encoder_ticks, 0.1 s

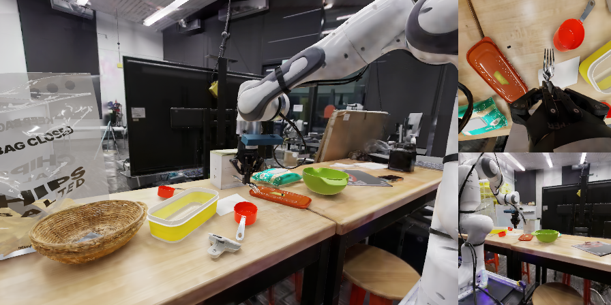R joints 11 1 -1 -121 1 122 22, 540 92 88, 0 0 -100, 23 97 0, 11. Camera -25 579 323, 80 -58 -18, -58 -81 3
2169,2056,2035,675,2063,3439,2295,11

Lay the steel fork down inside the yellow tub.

2170,2057,2036,681,2061,3435,2300,0
